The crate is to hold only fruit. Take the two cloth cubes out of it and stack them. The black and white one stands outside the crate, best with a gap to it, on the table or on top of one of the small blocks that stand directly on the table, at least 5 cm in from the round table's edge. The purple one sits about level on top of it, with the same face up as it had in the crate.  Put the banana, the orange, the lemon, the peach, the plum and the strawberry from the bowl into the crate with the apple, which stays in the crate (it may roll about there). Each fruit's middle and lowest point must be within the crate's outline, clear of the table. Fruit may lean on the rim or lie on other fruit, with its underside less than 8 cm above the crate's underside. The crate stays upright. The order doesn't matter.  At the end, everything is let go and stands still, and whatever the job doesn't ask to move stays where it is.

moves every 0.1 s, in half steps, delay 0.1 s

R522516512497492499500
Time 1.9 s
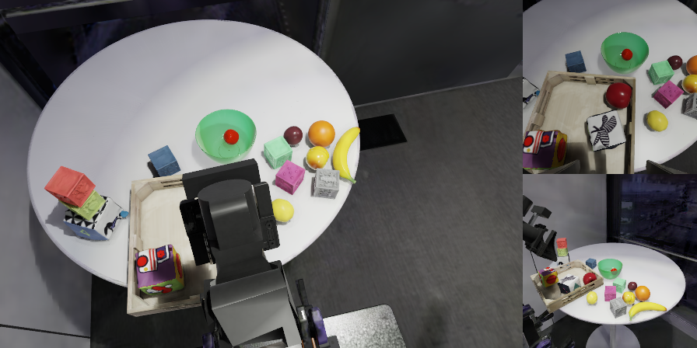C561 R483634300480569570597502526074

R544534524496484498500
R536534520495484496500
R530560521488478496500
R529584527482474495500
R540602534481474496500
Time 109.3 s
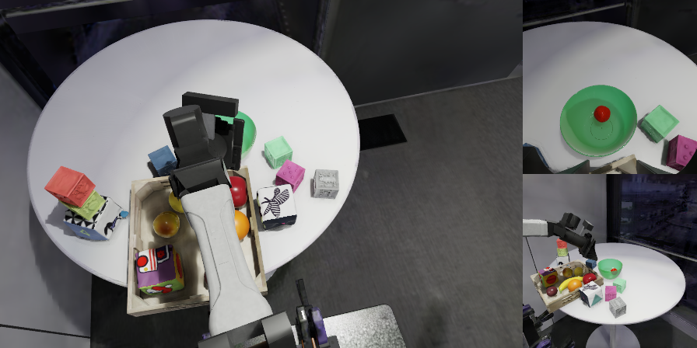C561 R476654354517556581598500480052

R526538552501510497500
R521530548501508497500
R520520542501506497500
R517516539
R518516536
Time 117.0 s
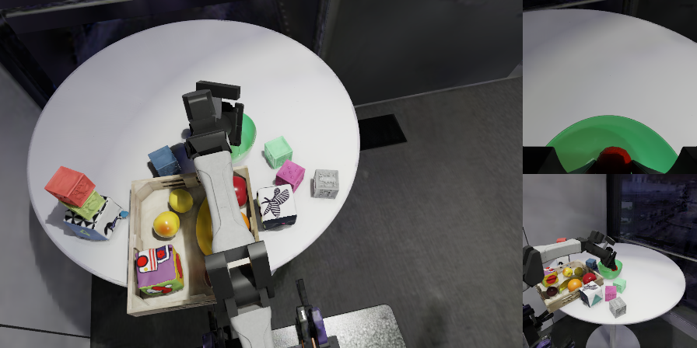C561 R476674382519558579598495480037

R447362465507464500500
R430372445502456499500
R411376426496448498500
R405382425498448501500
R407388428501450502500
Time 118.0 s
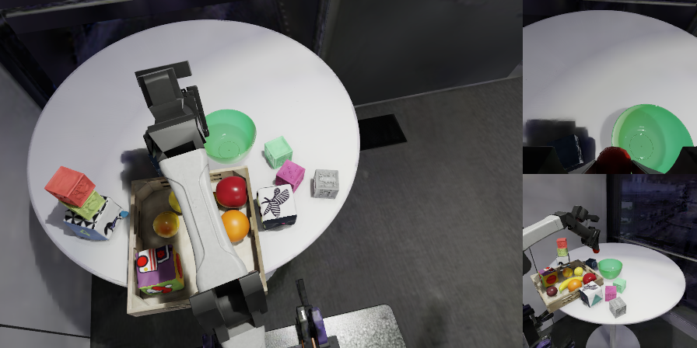C561 R453648362483564575596495527037

R426480417493460497500
R430486423494460499500
R434498426494460499500
R440508427494460499500
R446512430494462499500
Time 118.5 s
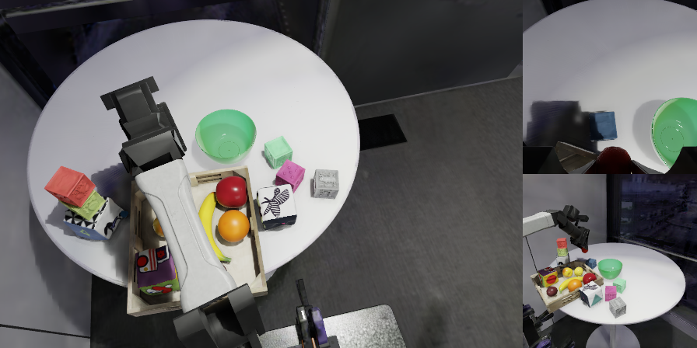C561 R441653349469570564588496548037

R452526438494460499500
R456536445494458499500
R463538450494460499500
R468546454494460499500
R473546460496458500500
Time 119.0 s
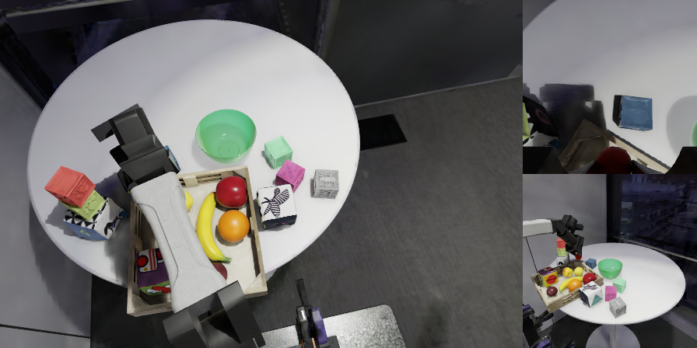C561 R434666342458575551576499566037

R476542463496460500500
R482538471498466501500
R486538478498472501500
R490540480494478499500
R491536482494480499500
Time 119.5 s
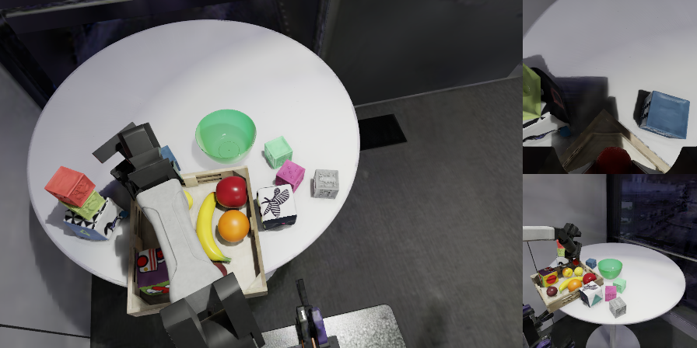C561 R431674338449576541562500578037

R493536485496486498500
R497542488496490498500
R500546486493492497500
R502546485493494497500
R501544487493496497500
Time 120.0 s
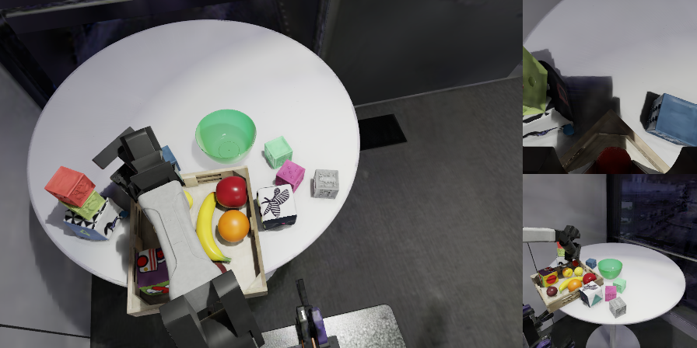C561 R430677338446575539558500581037

R501544487493496497500
R502540489493496497500
R503536486493496497500
R503532486493498497500
R504530488493498497500
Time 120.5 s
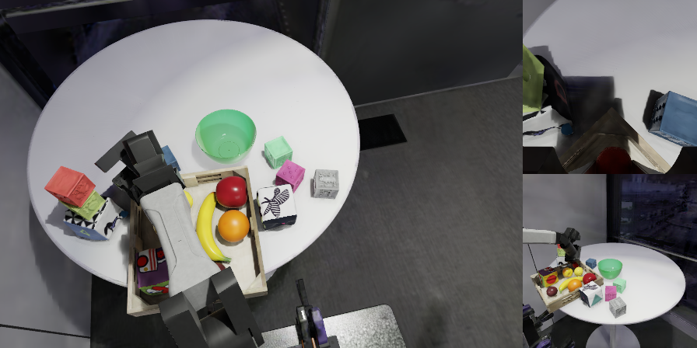C561 R430680338446575538558500581037

R502526489493498497500
R502524489493498497500
R502522489
R502516492
R501508494
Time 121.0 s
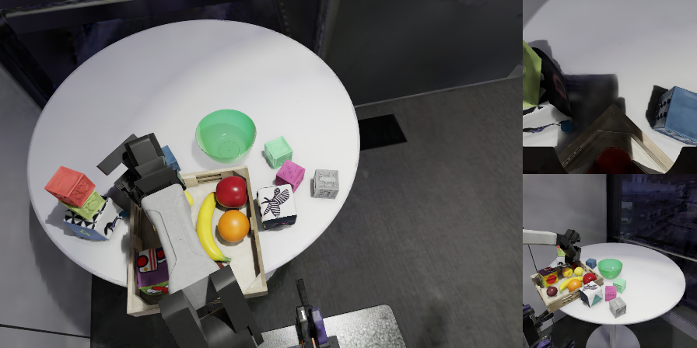C561 R431682337447576536558502582037

R501502497
hold
hold
R501500497500500500514
R500500500500500500514
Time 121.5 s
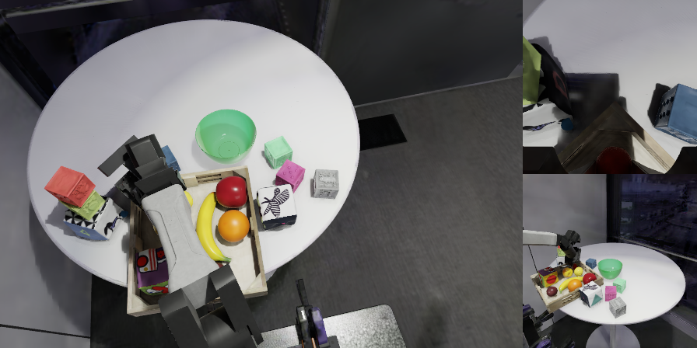C561 R431683336447577535557502582041

R500498500500500500509
R498496501
R498494501
R499496503
R499496503
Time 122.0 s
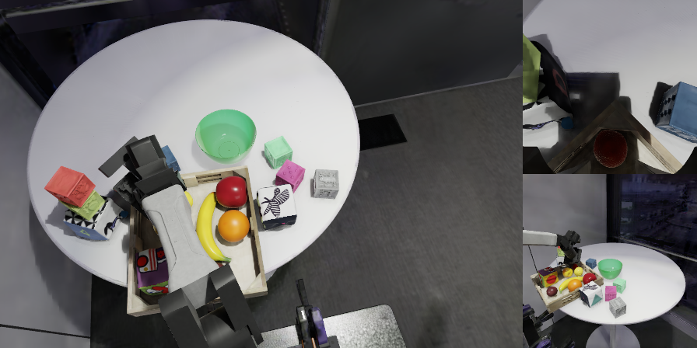C561 R431683336447577535557502582049

R500464500
R500434500
R498386504510508505500
R495350510521516510500
R505334492522528512524
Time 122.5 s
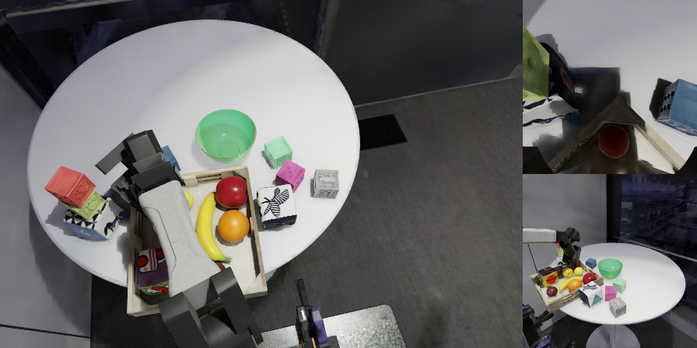C561 R432678334449579533558504581049

R505352497522526512524
R505336490526532514512
R515352460523538514500
R527360434523544514500
R534390419521544515500
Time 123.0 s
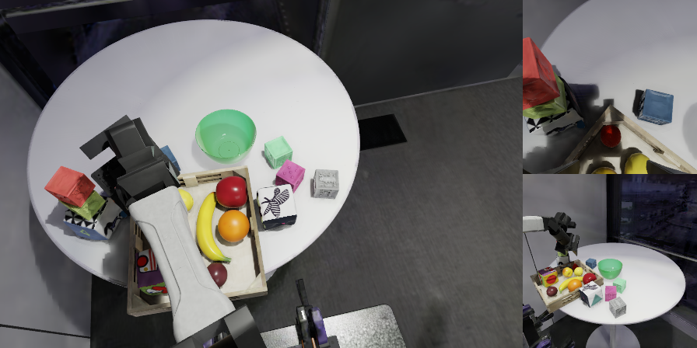C561 R435655329452572550572499570074

R540418421519542514500
R542452421515540512500
R542482424512540511500
R542498424514538510500
R542502424514538510500
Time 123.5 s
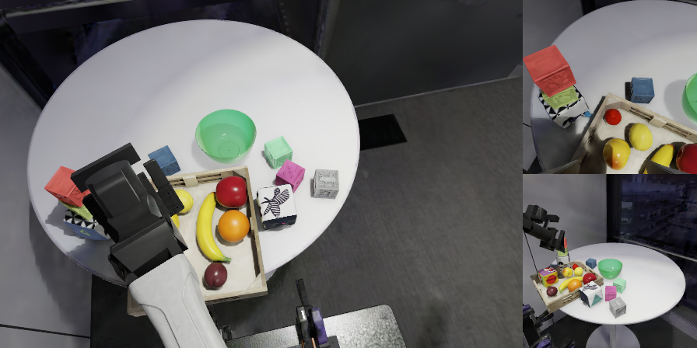C561 R441648312460563566584498554074

R541506427515538512500
R539510430516540514500
R538516433516540514500
R530506457512532511500
R525508465511524510500
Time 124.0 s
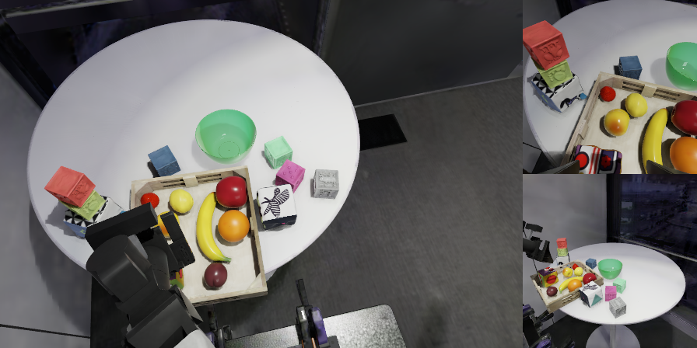C561 R447655297470558576592497538074

R518506469510518508500
R516512462507514507500
R512508466507512507500
R511500476508510509500
R503496482508508509500
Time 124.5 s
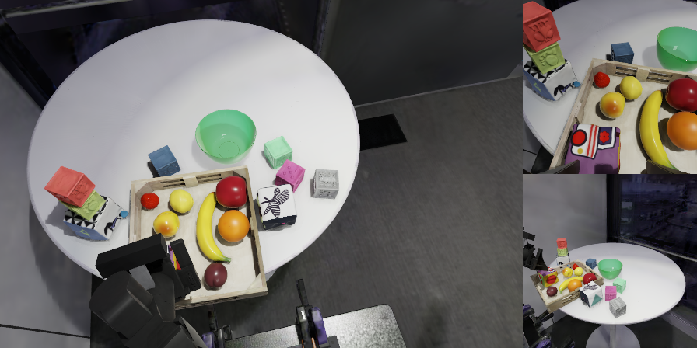C561 R450661291474556579594497533074

R496492486507506507500
R493494488507506507500
R491494489505506508500
R494496490504506507500
R491498489504506507500
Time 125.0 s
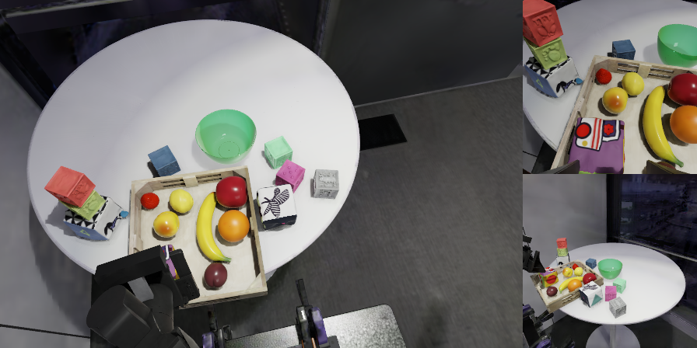C561 R448663288474555580595497532074

R493498493504506507500
R497496495503506505500
R501496497503506505500
R501494497503504505500
R499496498503504505500
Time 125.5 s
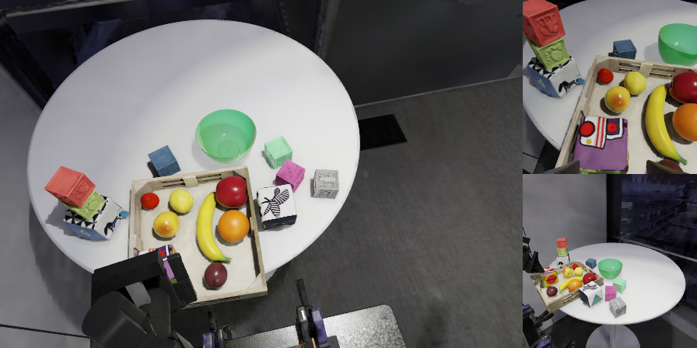C561 R447663287475554580595498531074

R499494498503504505500
R499494498
R502494499
R502494499
R500492500
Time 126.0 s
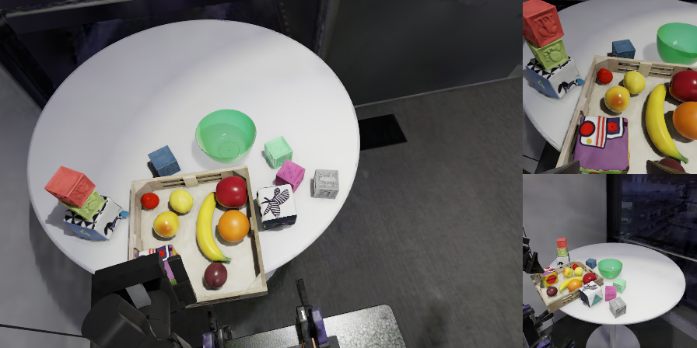C561 R447663287476554581595499530074

R500492500
R498494501
R498496501
hold
hold
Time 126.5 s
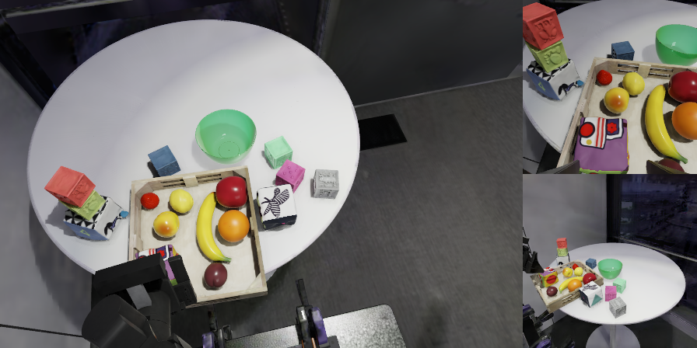C561 R447662287475553581596499529074

R493504497
R490510495
R489516493
R495518496
R497524495
R495526496
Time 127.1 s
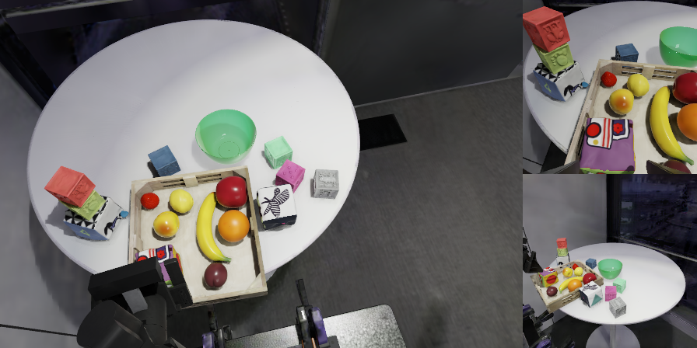C561 R445662286473551582595501530074

R491530494497502495500
R492532495496502493500
R496530498496502493500
R502524499497502495500
R503520501497502495500
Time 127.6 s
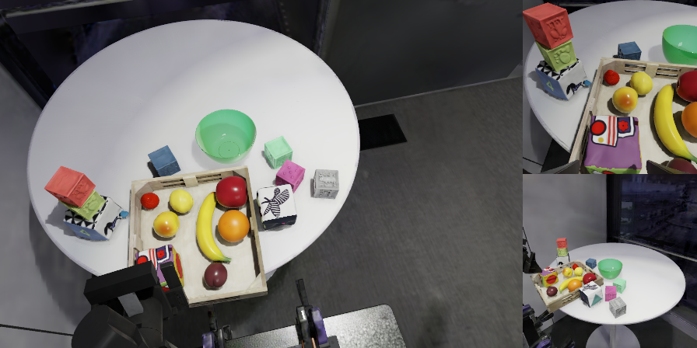C561 R444664286474551582595501530074

R502520499497502495500
R502518499
R502518499497500495500
R502516499
R502512499
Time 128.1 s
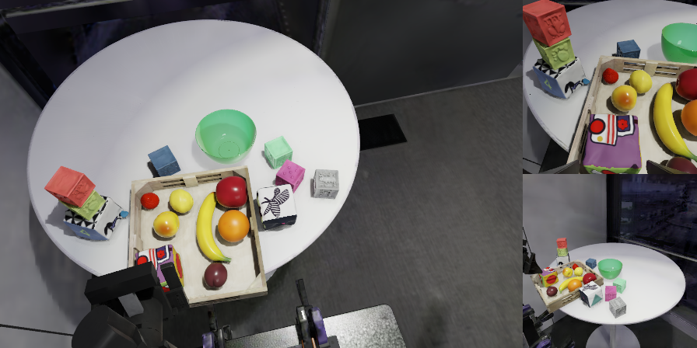C561 R444665285475552582596499530074

R500506500
hold
hold
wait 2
R500504500
R500506500
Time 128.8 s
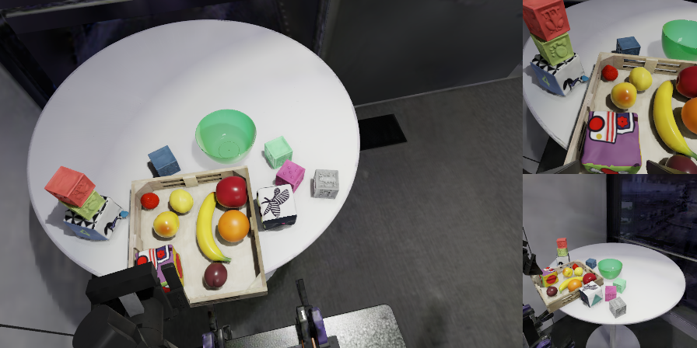C561 R444666285475552582596499530074

R500522500
R502532499
R503532498
R503528498
R502522499
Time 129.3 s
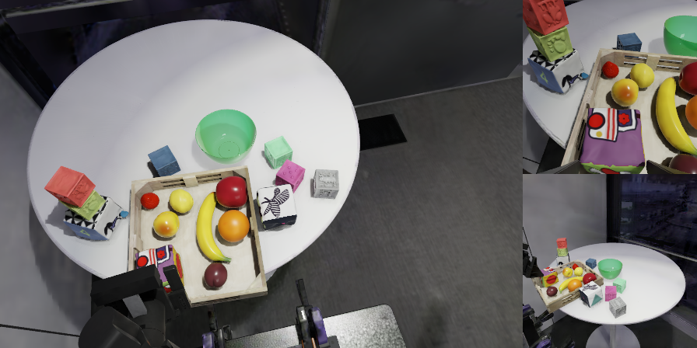C561 R443670286475552582596500530074

R503524498
R505526497
R505526497
R505528497
R505524497
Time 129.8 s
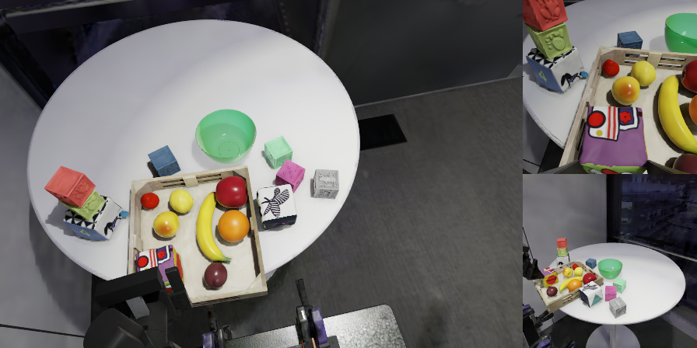C561 R443673286475551582596500529074

R505518497
R505514497
R503510498
R503510498
R503508498
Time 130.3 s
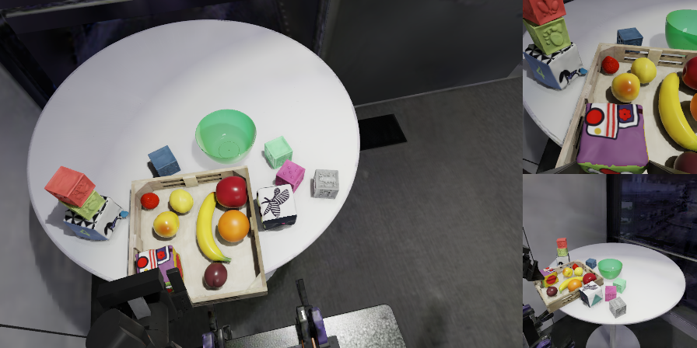C561 R444675286475551582596500529074

R503506498
R501506497
R501504497
hold
hold
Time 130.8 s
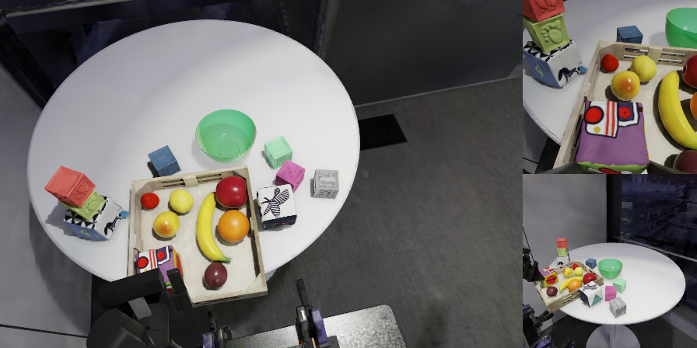C561 R444675285475552582596499529074

hold
hold
R500500500500500500493
R500500500500500500493
hold
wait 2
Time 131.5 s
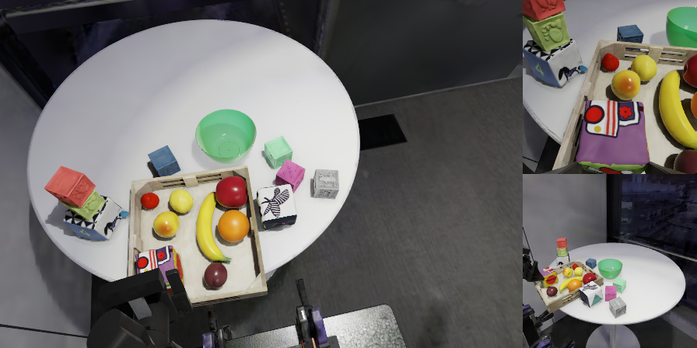C561 R444676285475552582596499530069

hold
R501472502500504500500
R501446502
R504402507501516502500
R503366517507524507500
R509336537514532515500
R500360538518526522500
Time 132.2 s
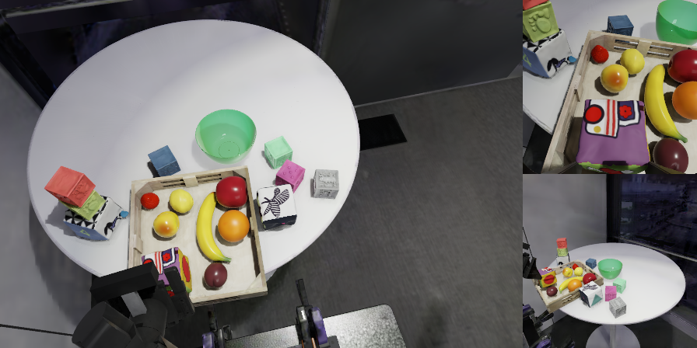C561 R448666284487560579597490523069

R516360540518528522500
R550376549513534513500
R573370567514538515500
R575388573517536515500
R574416564515530512500
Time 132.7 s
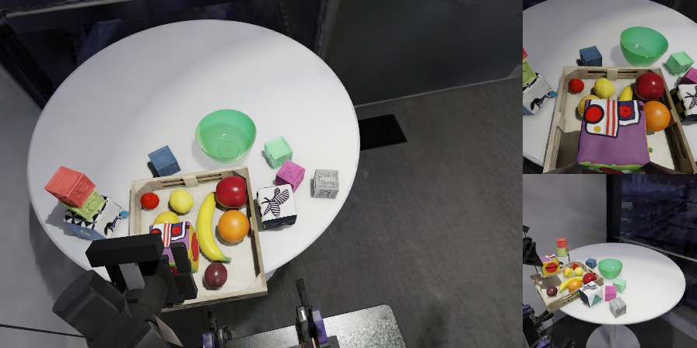C561 R457648293500557582600494504069

R570434555510526508500
R572446554509522506500
R567452557509520506500
R567464557508518505500
R563470559509518504500
